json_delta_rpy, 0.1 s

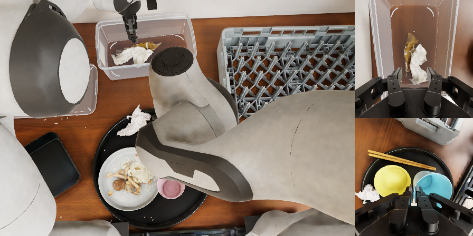R 247 12 159, -11 -4 -99, -93 -35 11, 5. L 609 134 148, 0 0 -100, -100 -9 0, 49. Camera 24 28 889, 37 -2 -93, -5 -100 0

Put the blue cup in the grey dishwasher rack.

{"right": {"position": {"x": 3.0, "y": -11.4, "z": 6.4}, "grip": 0.00}, "left": {"position": {"x": -12.7, "y": 1.1, "z": -1.0}, "rotation": {"roll": 0.8, "pitch": 0.5, "yaw": 1.1}}}
